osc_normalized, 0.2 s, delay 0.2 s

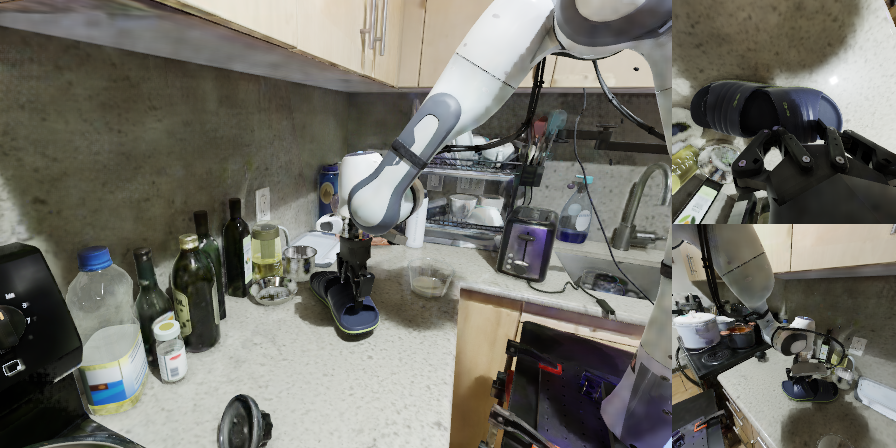R 556 -20 67, 1 -1 -100, -85 53 -2, 54. Camera 230 589 490, 50 -80 -32, -84 -54 3

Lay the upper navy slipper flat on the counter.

[-0.056, 0.023, 0.008, 0.007, 0.014, 0.004, 0.70]
